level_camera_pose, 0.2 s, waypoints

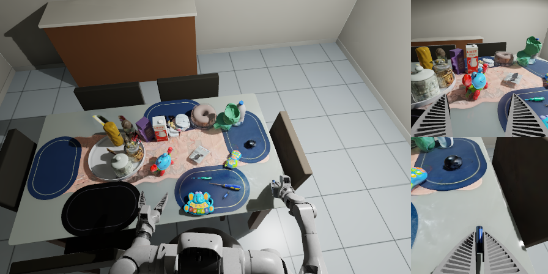R 405 1342 562, -2 77 64, 100 1 2, 12. L -268 1189 445, 4 36 93, 100 1 -4, 119. Camera 1380, 0 83 56, 100 1 0
R601836391498577564600501502012 L433797361504536593600501496119

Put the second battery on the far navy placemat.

R602832391498577564600501502000
